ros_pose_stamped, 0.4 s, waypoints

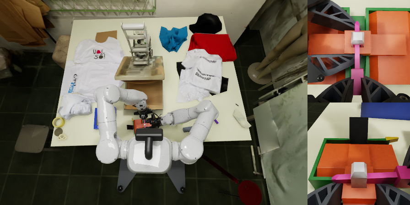R 212 57 47, -10 82 -56, 99 14 3, 32. L 263 72 75, -33 -5 -94, -14 99 0, 14. Camera -15 -31 1343, 32 2 -95, 2 -100 -1
right_pose: {position: {x: 0.2121, y: 0.0565, z: 0.0475}, orientation: {x: -0.573, y: -0.672, z: -0.319, w: 0.344}}
right_gripper: {position: 0.0321}
left_pose: {position: {x: 0.2628, y: 0.0719, z: 0.0753}, orientation: {x: 0.070, y: -0.983, z: 0.013, w: 0.171}}
left_gripper: {position: 0.0136}

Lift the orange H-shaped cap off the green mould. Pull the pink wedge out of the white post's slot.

right_pose: {position: {x: 0.2007, y: 0.0551, z: 0.0464}, orientation: {x: -0.568, y: -0.677, z: -0.307, w: 0.354}}
right_gripper: {position: 0.0000}
left_pose: {position: {x: 0.2903, y: 0.0790, z: 0.0750}, orientation: {x: 0.083, y: -0.984, z: 0.009, w: 0.156}}
left_gripper: {position: 0.0000}
